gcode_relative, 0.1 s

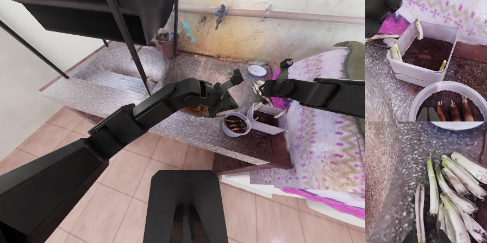R 609 -371 47, 75 -6 -66, -7 -100 0, 18. L 441 -158 115, -2 -93 -38, -100 2 0, 1. Base. Camera 217 26 398, 50 0 -87, 0 -100 0

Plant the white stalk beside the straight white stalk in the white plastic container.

T1 G91 G1 X2.0 Y-1.2 Z-0.5 A-0.1 B0.0 C-0.1 S18.7
T2 G91 G1 X0.0 Y0.0 Z0.0 A0.0 B0.0 C0.0 S3.0
